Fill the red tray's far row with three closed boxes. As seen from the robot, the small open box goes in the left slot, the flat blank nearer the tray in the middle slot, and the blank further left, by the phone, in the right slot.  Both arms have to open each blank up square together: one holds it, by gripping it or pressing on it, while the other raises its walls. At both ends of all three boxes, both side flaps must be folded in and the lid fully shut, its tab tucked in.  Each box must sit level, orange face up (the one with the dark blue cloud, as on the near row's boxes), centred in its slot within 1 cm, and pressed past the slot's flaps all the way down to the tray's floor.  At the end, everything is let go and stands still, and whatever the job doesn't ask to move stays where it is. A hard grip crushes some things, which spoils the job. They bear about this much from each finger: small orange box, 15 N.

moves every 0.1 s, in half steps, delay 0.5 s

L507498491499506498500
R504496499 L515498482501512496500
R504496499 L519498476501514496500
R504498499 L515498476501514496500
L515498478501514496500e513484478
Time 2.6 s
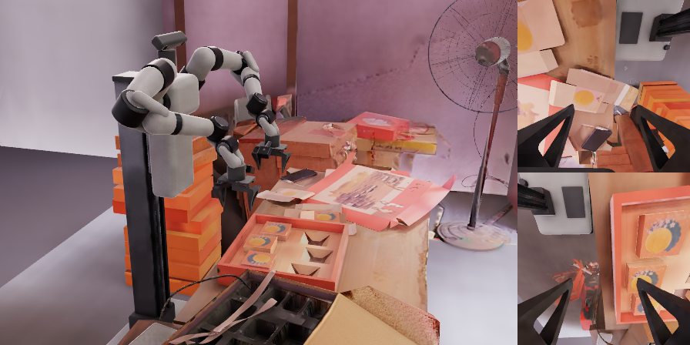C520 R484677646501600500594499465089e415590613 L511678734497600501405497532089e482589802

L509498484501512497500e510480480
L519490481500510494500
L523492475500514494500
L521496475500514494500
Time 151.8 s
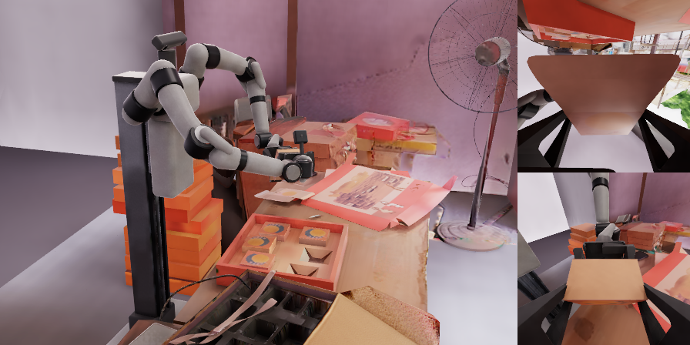C520 R526656704469516594595506531079e459619634 L525663708532508406595505532088e488593792

L487496528
L484496527
L485498522
R495502493488496490500e502472495 L485496524501492508500
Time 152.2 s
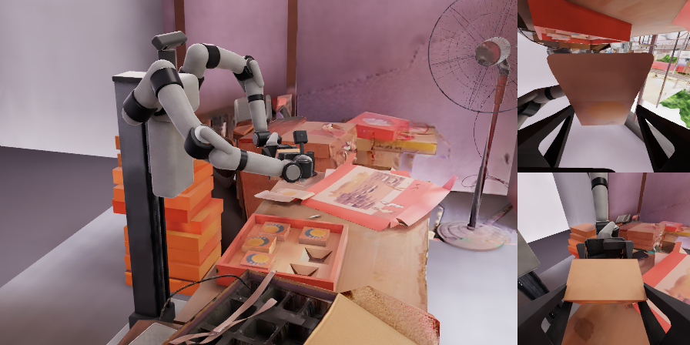C520 R526656704469516594595506530079e459619634 L524663713533508406594505533089e486592794

R491506488474494482500e500456489 L486496526504482516500
R496500489480496486500 L492498520504486511500
R494498489482494485500 L503492520504482511500
R486510490475490479500 L502490523506476517500
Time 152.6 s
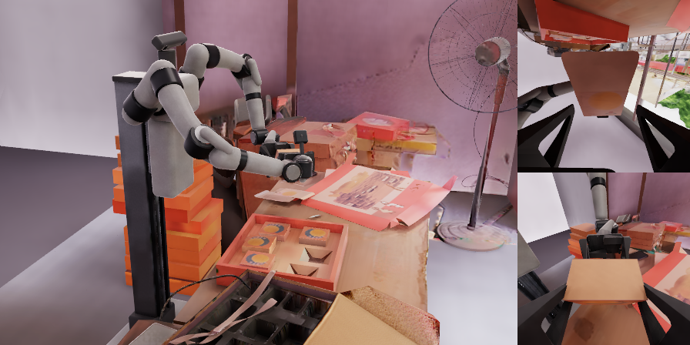C520 R526656704469516594595506530079e459619634 L522662719533508406594505533089e484591797

R489506493484494485500 L498492518504484511500
R494498489484494485500 L505486515505484513500
R489506487477492478500 L505480513505480519500e447468530
R486504486473488473500 L505468507506478521500e437466531
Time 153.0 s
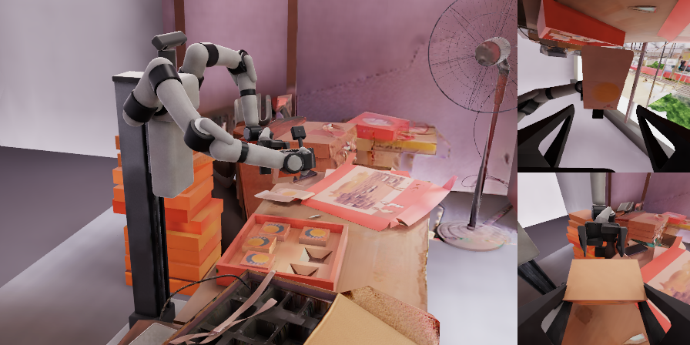C520 R526655702469530590595501533079e459613633 L520662723540513409590512541089e480587800

R490500484475488473500 L511472507508476523500
R492502490486494484500 L508484504505484513500
R490506491486494484500 L512480498504486511500
R487510488479490478500 L511484494507482521500
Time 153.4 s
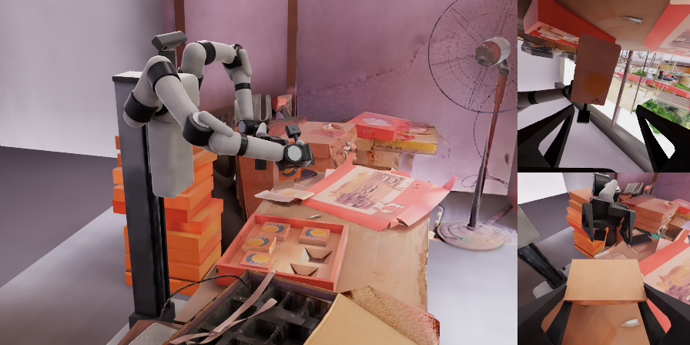C520 R524657700469546583592494538079e458608631 L520660726549521415582521553089e474582803

R489502493486492484500 L507478489504488511500
R493498492487492481500 L512478491504488511500
R488508485481490477500 L514482491507482521500
R488504491488492485500 L510478486502488512500
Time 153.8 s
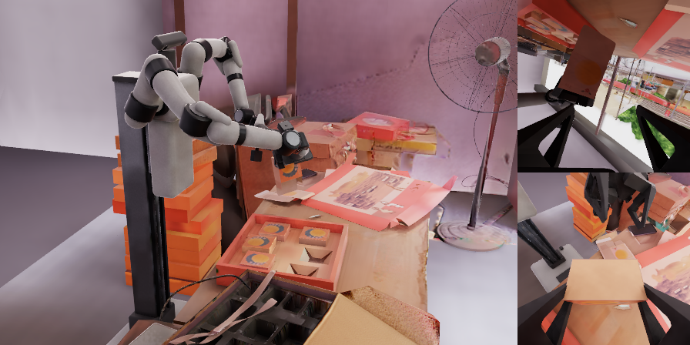C520 R523657697473562573588486545079e456601629 L521655726556532423572529564089e464576807

R492500490488492483500 L510480488502490512500
R489506487482488474500 L511486490506484523500
R489502493488490483500 L510478486505490513500
R491500493489490483500 L510480486504492511500
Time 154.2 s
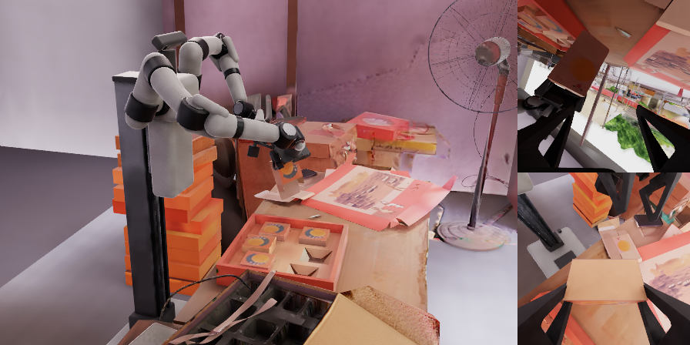C520 R522658695479574563583480552079e454596628 L522654725558543431560535572089e460573808

R489506487485488476500 L509490488506486523500
R487504492489490483500 L507482485503490514500
R490500491489490483500 L507482483505492513500
R489504487485488476500 L505490483507488525500
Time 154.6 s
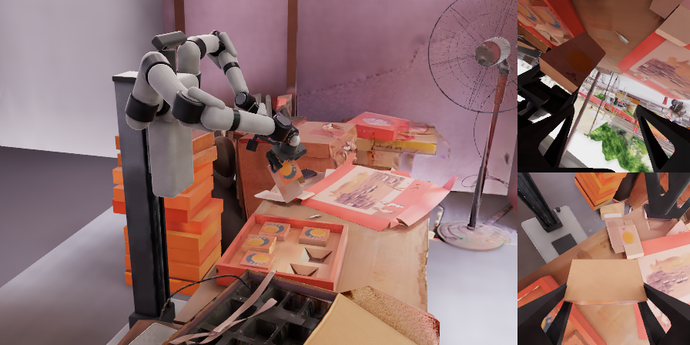C520 R521659693486583554576474560079e452591627 L524650722558552437549540578089e458570808

R487502494489490483500 L506484481503494514500
R490502491489490483500 L504486482504494516500
R491506486487488475500 L504492482507490525500
R489504493492490484500 L508486482503494514500
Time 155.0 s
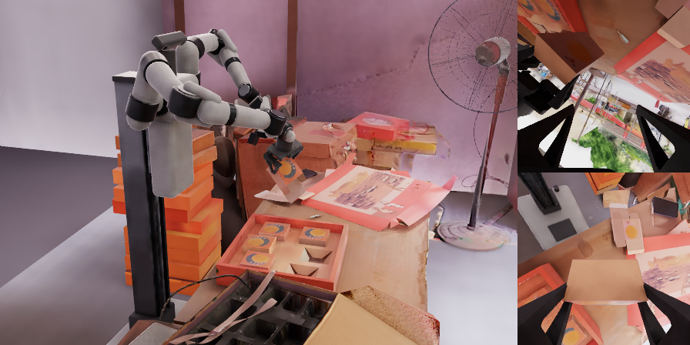C520 R520659690495589545568470567079e449587626 L526647720556561444536543583089e457569807

R490502491491490482500 L505490485504494516500
R491504486487486475500 L503492484508490527500e524486479
R487504492490490484500 L509486484505494515500e519486481
R490502491492490484500 L508484480505496513500
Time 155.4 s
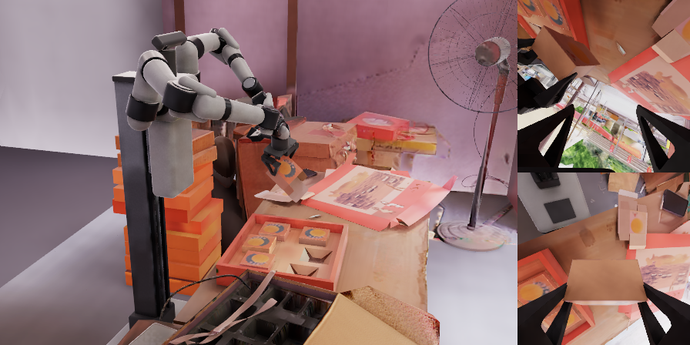C520 R519659689504592538559467574079e446584625 L526646718551569449525545586089e459568806

R491502488489486474500 L502494482505492526500
R487504494494490483500 L507490483504494516500
R489502493494490483500 L505492483504494516500
R490502489489484474500 L502496482506492528500
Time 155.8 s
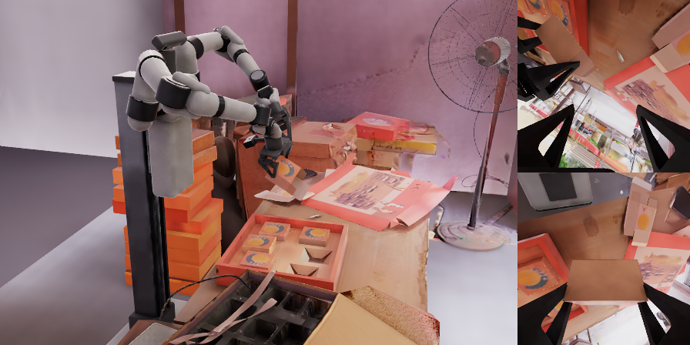C520 R517660686516594531546465582079e442581623 L527644714542578454511546588089e464567804

R485504495492488484500 L507492483502496518500
R489502493494488483500 L502494482502496518500
R492500490491484476500 L498500482504492528500
R485506495495488485500 L505492483504496516500
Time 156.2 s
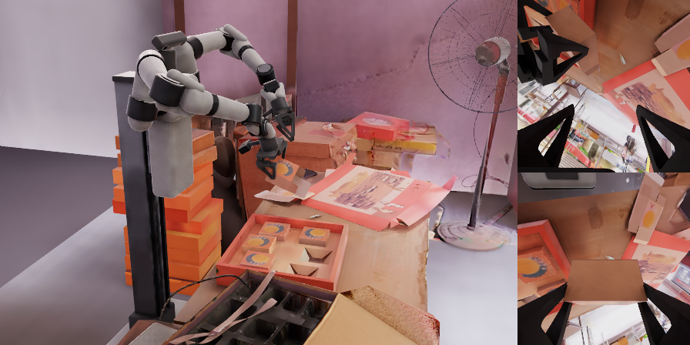C520 R516660684528593526534465587079e438579622 L529640711534584458501544590089e468565800

R489504493495488485500 L502494482504498518500
R491500493493482475500 L499496479504494528500
R485504495496488484500 L506494481502496518500
R487502494495488485500 L500496481502498518500
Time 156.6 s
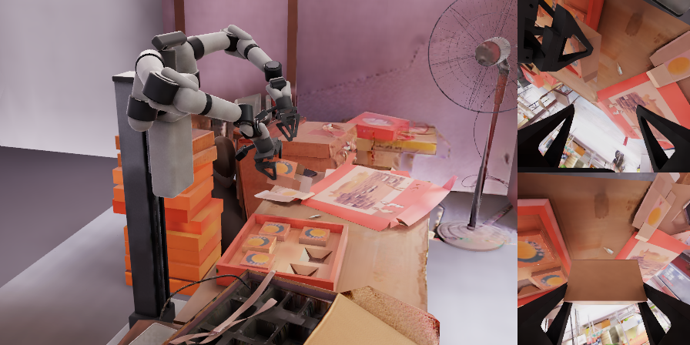C520 R516660682540589523519468593079e434578621 L530639708521590461488542590089e473566797

R489500493493482475500 L499496479504496528500
R484506497496488484500 L504494482500496519500
R487504492495488485500 L500496481500498519500
R488500496494480477500 L498496477502496529500
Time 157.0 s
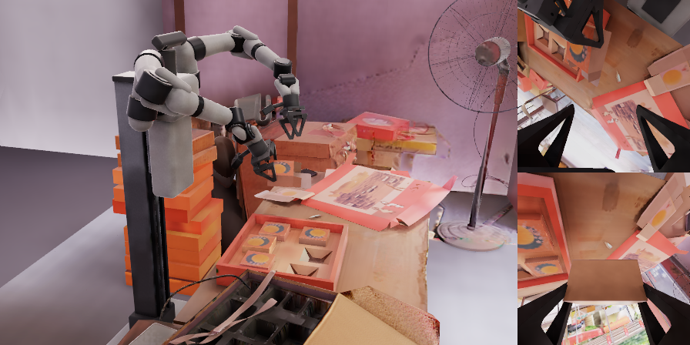C520 R514661679550584522505471596079e429577620 L532637704510592463478538590089e479567793

R484508497497486486500 L504496482502496518500
R488504496496486484500 L498496477500498519500
R486502497494480477500 L498496475501496527500
R482510496498488488500 L502498482500496519500
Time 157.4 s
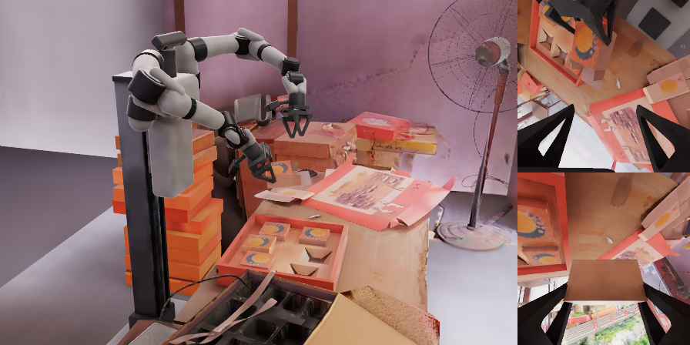C520 R513661677559577523493477597079e425576620 L532636700497593464470533589089e484568790

R484508497497486486500 L497502480501498521500
R488502496494480477500 L498500475501496527500
R485510493498488488500 L501500478500496519500
R485512488498486488500 L495504481501498521500
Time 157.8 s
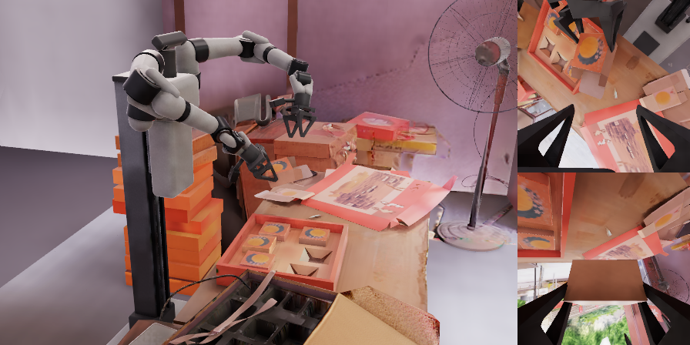C520 R513660675568568527478485596079e422576619 L532634697483592464462527588089e488571786

R488504490494478477500 L496504476502496529500
R485512488495488487500 L498504482500496519500
R485512493498486488500 L488512483500498519500
R487504494495478481500 L485514482499496528500
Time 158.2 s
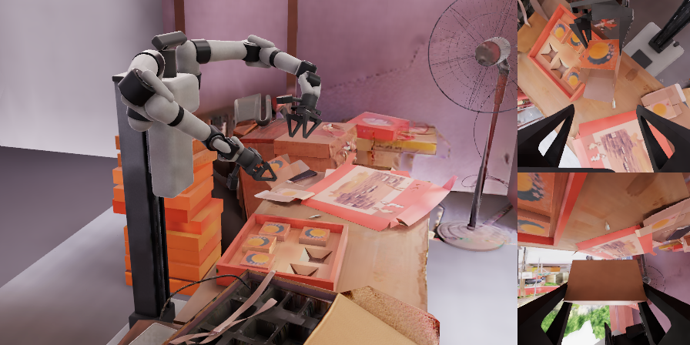C520 R511660675573560532465493594079e419577619 L533634693471589464455521587089e493574781

R483514489496488489500 L491514486501498521500
R488512496e509492507 L488516491501500508500
R492506503e514486510 L488514491
R501500504 L488516490
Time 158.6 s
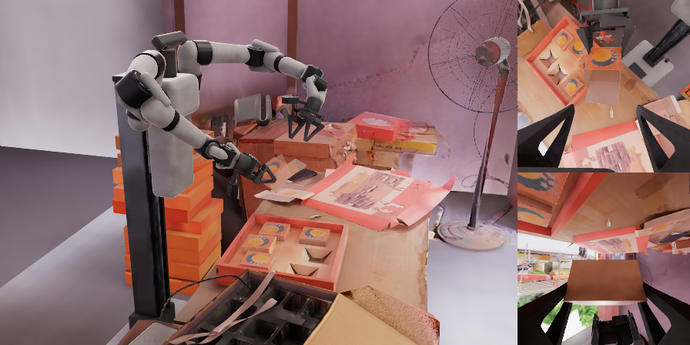C520 R510660672577551538454502589079e417578618 L532634689458583463450513586089e497578777

R505492507 L490518491
R499502504 L488520491
L491520493
L492516495
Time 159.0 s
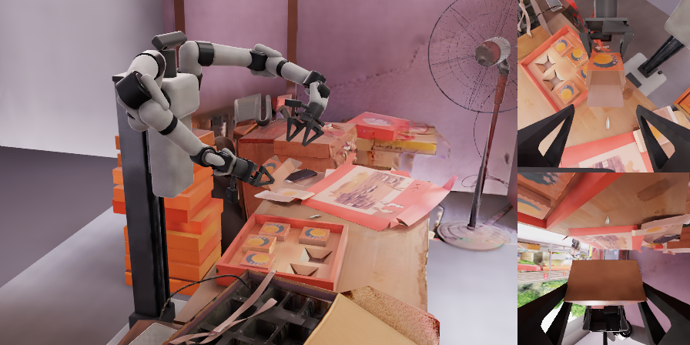C520 R507662670577547543448507585079e418578618 L530637687450578462448508585089e498581775

L492516495e499494492
Re508490505 L494514494e499494492
Re509490507 L495508493
L498500490
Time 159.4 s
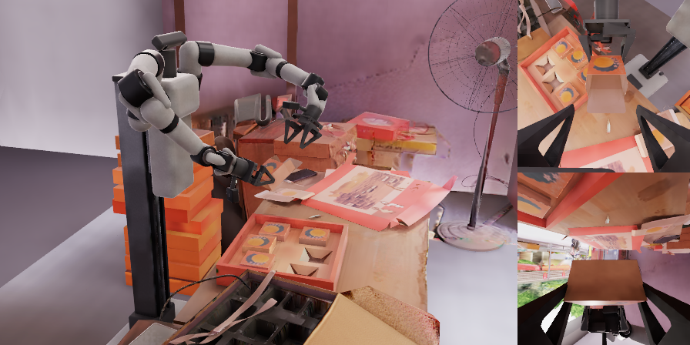C520 R508661671577547543448507585079e419577619 L528639685450577461447508585089e499582775

R501496497 L497504491
L495506491
L495508491
L494510494
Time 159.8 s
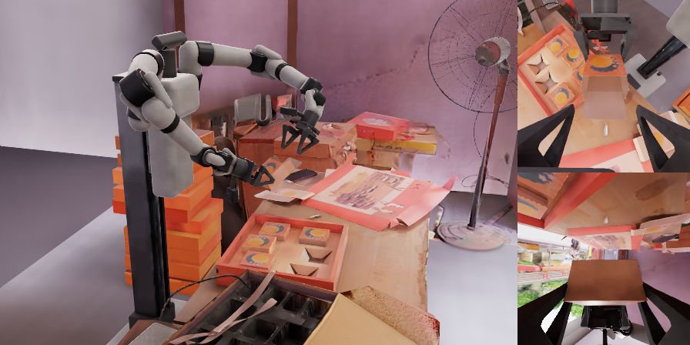C520 R507662672577547544448506585079e419577619 L526643685449578463447506585089e499582774

L494512494
L494512496
L494514496
L492514496
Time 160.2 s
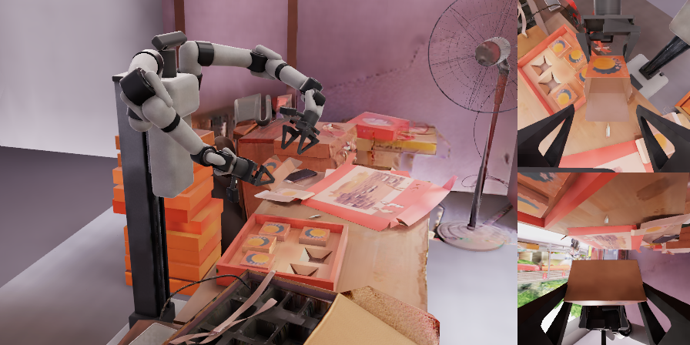C520 R508661671577546544448507585079e420576620 L526643683450577462447508585089e499582774

L494512496
L497510497
L499508498
L500508500
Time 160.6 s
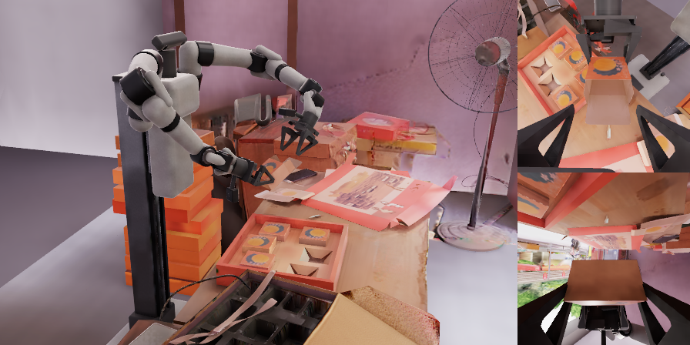C520 R508661671577546543448507585079e420576620 L525643683450577461447508585089e499582773

L500506500
L500506500
L498506501
L498504501
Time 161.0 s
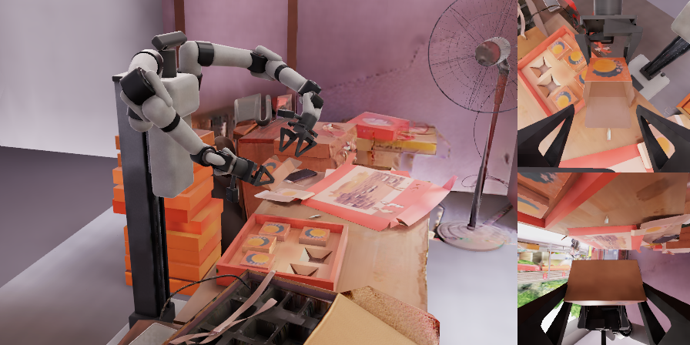C520 R507661671577547543448507585079e420576620 L524644682450577461448508585089e499583773

hold
hold
hold
L493504498
L484508497501500497500
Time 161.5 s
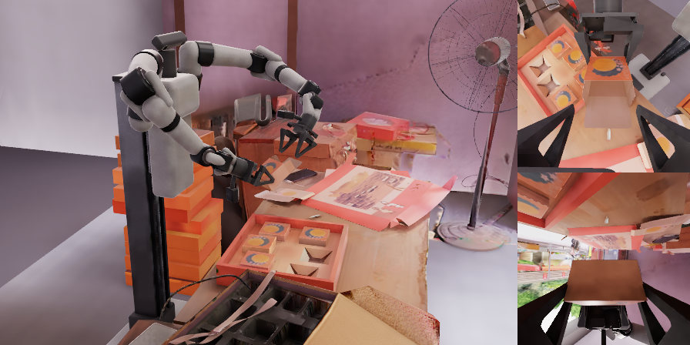C520 R507661671577547543448507585079e420576620 L524645682450578462447508585089e499583773

L479514495
L485516493
L495508493
L494512494
L488518490
L487518492
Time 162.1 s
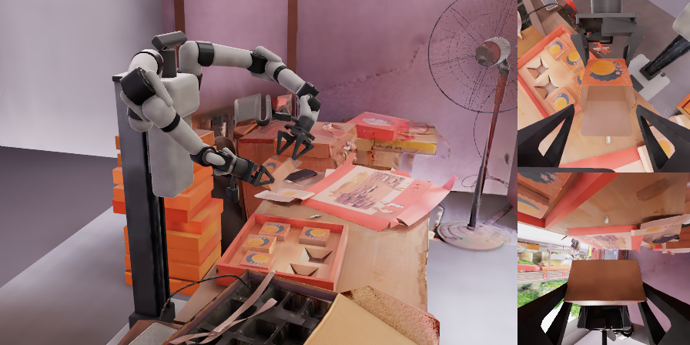C520 R507661671577547543448507585079e420576620 L521647681450578462448508585089e499583773

L492508496500502500495
L500500500500500500495
L500498500498500501493
L500498500498500501493
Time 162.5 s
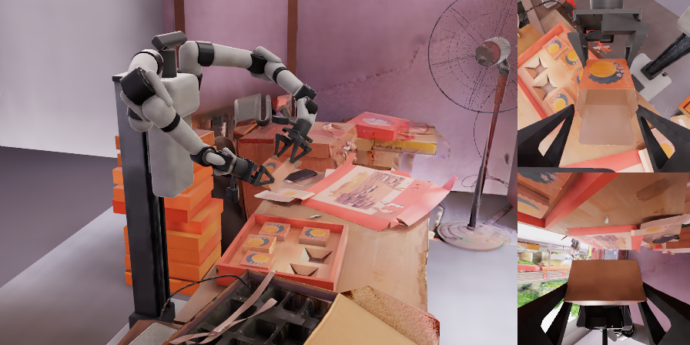C520 R507661671577547543448507585079e420576620 L520650680451578462447508585089e499583773

L499498498500500500493
L499498498500500500493
L500498500500500500493
L500498500500500500493
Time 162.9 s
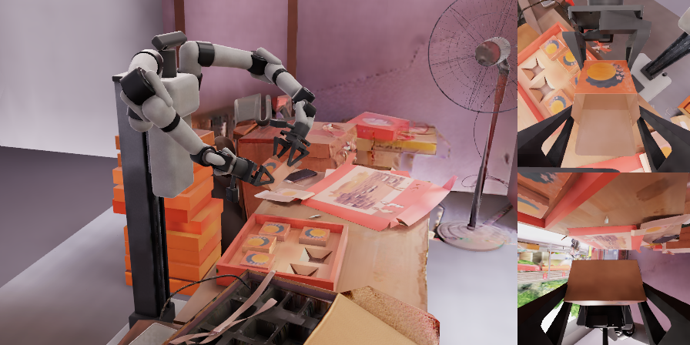C520 R507661671577547543448507585079e420576620 L519651679451578462448508585084e499584772

L500498500500500500493
L500498500500500500493
L500500500500500500493
L500500500500500500493
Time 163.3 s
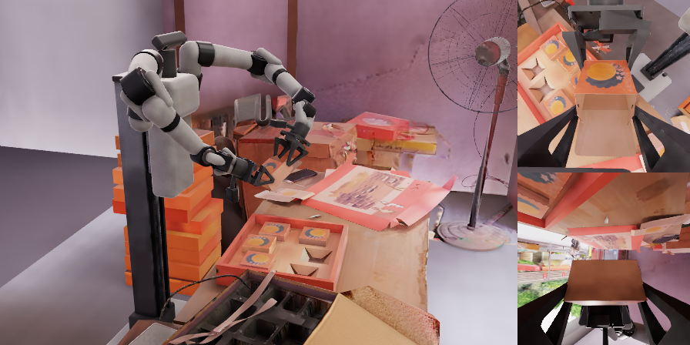C520 R507661671577547543448507585079e420576620 L519652679451578462448508585073e499584772

L500500500500500500493
L500500500500500500493
L500500500500500500493
L500500500500500500495
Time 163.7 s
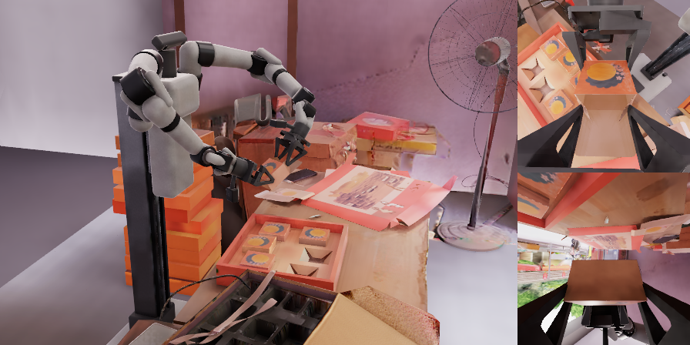C520 R507661671577547543448507585079e420576620 L519652679451578462448508585064e499584772

hold
hold
hold
hold
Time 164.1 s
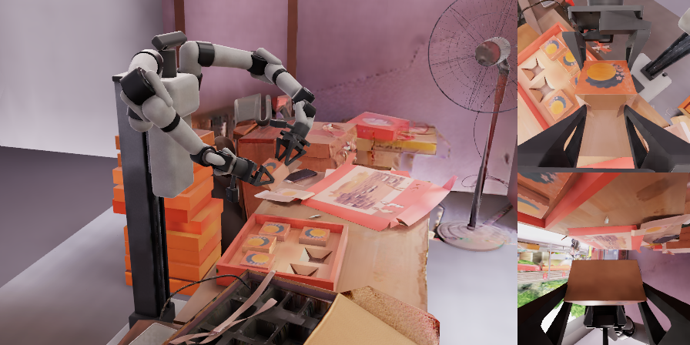C520 R507661671577547543448507585079e420576620 L519652679451578462448508585052e499584772

L494506496
L488514491
L486514490
L486514490
L492510495
L492508496
